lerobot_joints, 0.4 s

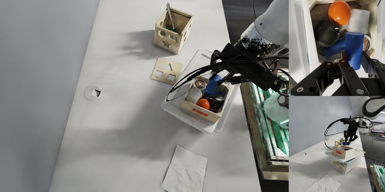R joints -24 -41 27 -153 24 127 109, 405 36 217, 22 2 -97, 84 -51 18, 29. Camera 628 370 723, 2 -45 -89, -100 -7 1
{"j1.pos": -23.8, "j2.pos": -41.2, "j3.pos": 27.2, "j4.pos": -152.8, "j5.pos": 23.7, "j6.pos": 127.1, "j7.pos": 108.6, "grip.pos": 33}

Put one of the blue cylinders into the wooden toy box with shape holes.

{"j1.pos": -28.0, "j2.pos": -33.2, "j3.pos": 19.8, "j4.pos": -142.5, "j5.pos": 16.3, "j6.pos": 120.7, "j7.pos": 95.3, "grip.pos": 1}
